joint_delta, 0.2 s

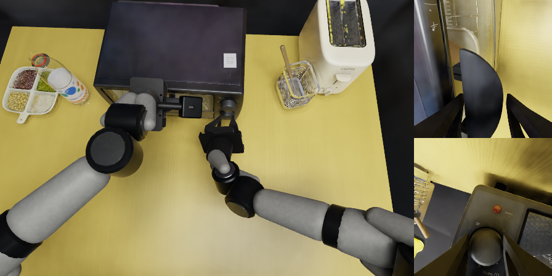R joints -40 16 -88 -77 -116 8 -69, 511 -11 77, 88 -17 -45, 4 96 -29, 35. L joints -24 46 -40 -121 -47 45 -68, 510 155 171, 39 -2 -92, -92 4 -39, 44. Camera 278 27 703, 28 2 -96, 2 -100 -1

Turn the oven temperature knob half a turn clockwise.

R525547516479530636617489 L500500500500500500500501
